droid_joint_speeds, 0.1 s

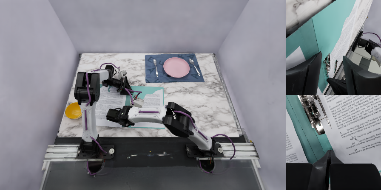R joints 73 133 102 -55 39 101, 209 114 20, 61 -13 -78, -42 -89 -18, 0. L joints -5 134 89 -41 60 -6, 380 121 31, -5 -87 -50, -1 -50 87, 39. Camera -108 44 852, 49 -1 -87, -1 -100 0

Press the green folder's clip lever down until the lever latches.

[0.00, 0.01, -0.01, 0.03, 0.00, 0.00, 1.00, -0.08, -0.02, -0.04, 0.21, 0.17, -0.22, 0.51]
